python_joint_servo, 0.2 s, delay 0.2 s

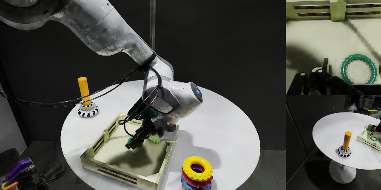R joints 0 49 -19 -96 45 104 24, 542 -43 25, -28 59 -76, 92 39 -3, 88. Camera 175 -487 548, 61 63 -48, 72 -70 0
arm.servo_j([-0.004, 0.854, -0.331, -1.684, 0.793, 1.820, 0.419])
arm.gripper.move(0.088)

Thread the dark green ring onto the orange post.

arm.servo_j([-0.015, 0.883, -0.323, -1.661, 0.820, 1.845, 0.393])
arm.gripper.move(0.084)
